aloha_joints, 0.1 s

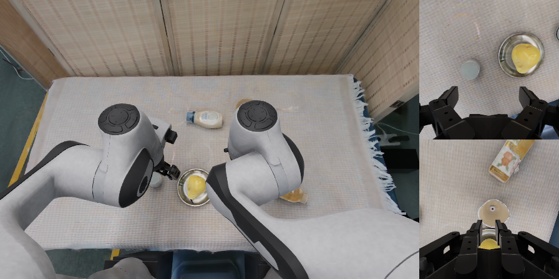R joints 17 -21 9 -158 2 138 57, 341 -89 195, 2 -3 -100, -98 -21 -2, 20. L joints -6 -31 -12 -165 -8 134 -35, 316 155 201, 0 0 -100, -36 -93 0, 85. Camera 134 -5 879, 39 1 -92, 3 -100 0
[-0.113, -0.541, -0.204, -2.872, -0.144, 2.335, -0.607, 1.00, 0.297, -0.358, 0.165, -2.758, 0.035, 2.410, 0.999, 0.24]

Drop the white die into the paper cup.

[-0.113, -0.541, -0.204, -2.872, -0.144, 2.335, -0.607, 1.00, 0.321, -0.396, 0.150, -2.773, 0.077, 2.380, 0.967, 0.24]
